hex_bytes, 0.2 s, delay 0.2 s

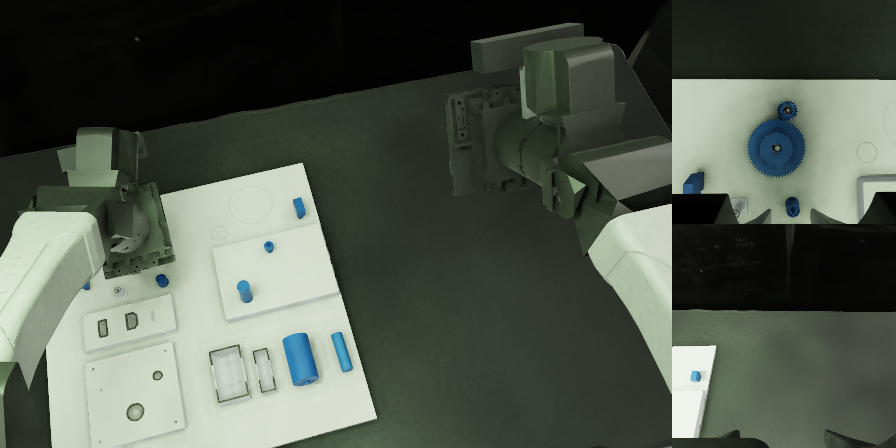R 158 592 394, -19 66 72, 97 1 24, 74. L -245 763 354, -9 91 42, 96 -3 26, 34. Camera 819, -1 88 48, 100 1 0

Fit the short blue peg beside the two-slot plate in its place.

8008008008008008000007C381F83D7FB7B080B8C7
